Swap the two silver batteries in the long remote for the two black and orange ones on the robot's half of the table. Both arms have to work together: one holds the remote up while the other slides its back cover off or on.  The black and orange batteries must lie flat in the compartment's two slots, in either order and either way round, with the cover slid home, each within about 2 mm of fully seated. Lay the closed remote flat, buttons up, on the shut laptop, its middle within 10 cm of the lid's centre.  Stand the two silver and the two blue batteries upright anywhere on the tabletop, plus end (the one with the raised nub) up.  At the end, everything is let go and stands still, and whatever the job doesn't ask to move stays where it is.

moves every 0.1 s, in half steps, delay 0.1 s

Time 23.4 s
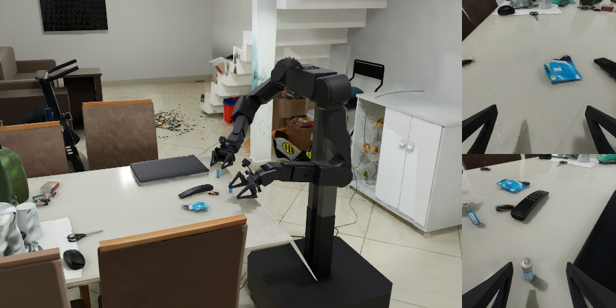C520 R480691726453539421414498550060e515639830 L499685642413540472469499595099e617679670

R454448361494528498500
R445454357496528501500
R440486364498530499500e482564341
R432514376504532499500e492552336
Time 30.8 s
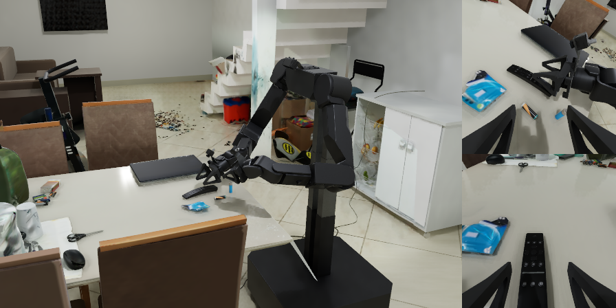C520 R464690681423541451447500584062e515663776 L495667655429537559549467580058e605660625

R500502494
R500500494
R500500494
R501500496
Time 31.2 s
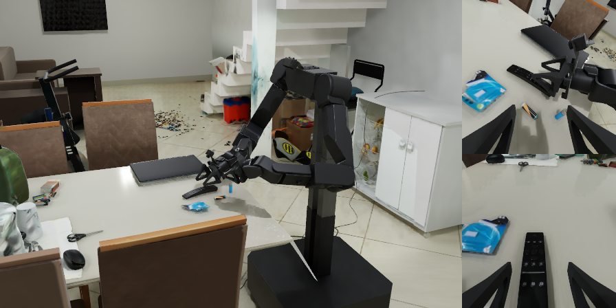C520 R464690680423542451446499584062e515663775 L495667655429537559549467580058e605660625

R499498496
R499496497
R497496497
R496496499
R496496499
R498496499
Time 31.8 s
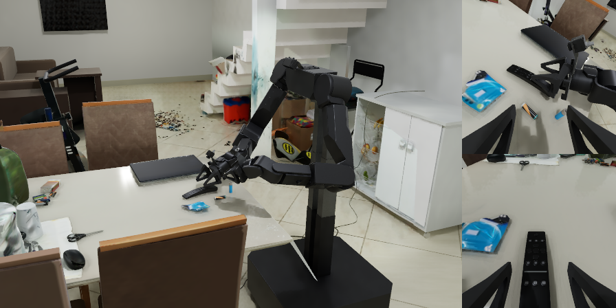C520 R464691680423542451446499584062e515663775 L495667655429537559549467580058e605660625

hold
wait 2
R501504498
R499510496
R502524494
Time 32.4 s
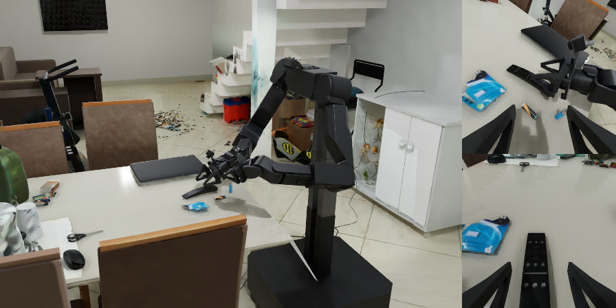C520 R464690679423541451446499584062e515663775 L495667655429537559549467580058e605660625

R502534494501500496500
R502540501
R502542505
R502534507
